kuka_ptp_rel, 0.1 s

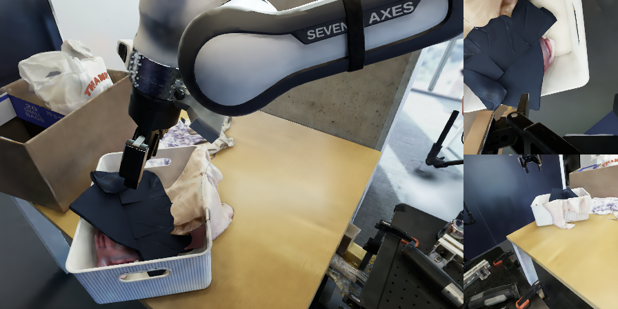R joints 10 34 20 -76 -8 128 -5, 722 349 355, 27 22 -94, -54 84 5, 88. Camera 362 540 689, 49 -60 -63, -77 -63 0

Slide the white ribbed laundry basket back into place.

PTP_REL {A1 0.18, A2 0.03, A3 -0.12, A4 0.08, A5 -0.28, A6 -0.06, A7 0.21}
